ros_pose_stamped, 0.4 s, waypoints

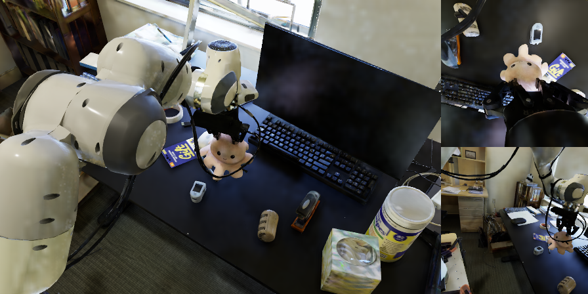R 680 -105 141, 0 -4 -100, 7 100 -4, 47. Camera -37 -322 954, 64 21 -74, 31 -95 0
pose: {position: {x: 0.6796, y: -0.1052, z: 0.1408}, orientation: {x: 0.036, y: 0.999, z: -0.020, w: 0.001}}
gripper: {position: 0.0474}

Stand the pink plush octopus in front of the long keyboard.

pose: {position: {x: 0.6724, y: -0.1872, z: 0.1406}, orientation: {x: 0.028, y: 1.000, z: -0.001, w: -0.007}}
gripper: {position: 0.0075}
